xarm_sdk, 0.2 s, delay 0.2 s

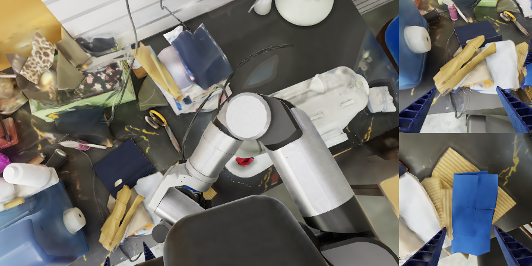R 150 40 51, 8 -3 -100, -29 -96 1, 81. L 71 232 112, 77 6 -63, 8 -100 0, 103. Camera 176 -10 974, 18 -5 -98, -30 -96 0
right.set_servo_cartesian([150.4, 39.8, 51.1, 179.4, -4.7, -16.9])
right.set_gripper_position(667)
left.set_servo_cartesian([70.9, 231.8, 111.7, 180.0, -50.9, 4.7])
left.set_gripper_position(846)

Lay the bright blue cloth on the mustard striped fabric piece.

right.set_servo_cartesian([172.7, 33.0, 100.9, 179.9, -1.2, -17.3])
right.set_gripper_position(674)
left.set_servo_cartesian([70.9, 231.9, 111.7, 179.9, -50.9, 4.8])
left.set_gripper_position(850)
